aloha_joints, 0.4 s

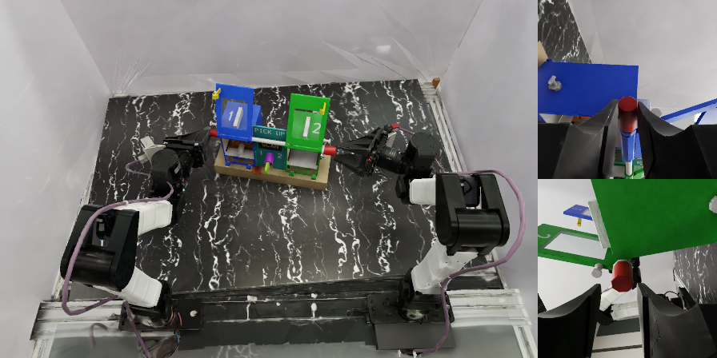R joints -3 97 36 55 -63 97, 352 -157 196, 50 86 -6, -21 6 -98, 38. L joints -11 87 31 51 -3 -90, 423 197 197, 99 -13 -10, 10 -3 99, 18. Camera -184 18 967, 51 1 -86, -2 -100 -3
[-0.193, 1.524, 0.532, 0.887, -0.054, -1.563, 0.20, -0.060, 1.697, 0.621, 0.965, -1.096, 1.687, 0.42]

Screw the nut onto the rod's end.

[-0.195, 1.542, 0.510, 0.955, -0.038, -1.565, 0.04, -0.048, 1.551, 0.519, 0.884, -0.906, 1.646, 0.43]
